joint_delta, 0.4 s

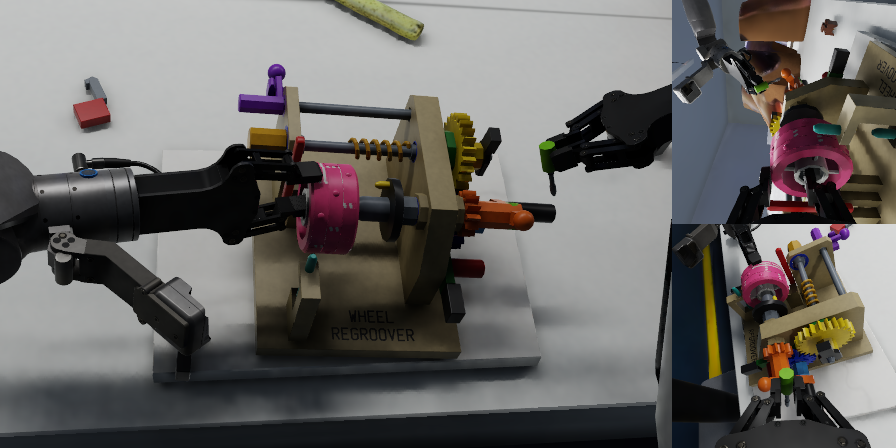R joints 93 52 -117 -70 76 10 67, 462 -162 181, -4 83 -56, 93 -18 -33, 12. L joints -67 47 108 -72 34 -45 42, 451 55 139, 15 -99 -4, -16 1 -99, 31. Camera 2 203 750, 55 -23 -81, -12 -97 19

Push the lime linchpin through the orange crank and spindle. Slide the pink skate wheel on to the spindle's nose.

R399566537420719524347488 L500500500501499500500495
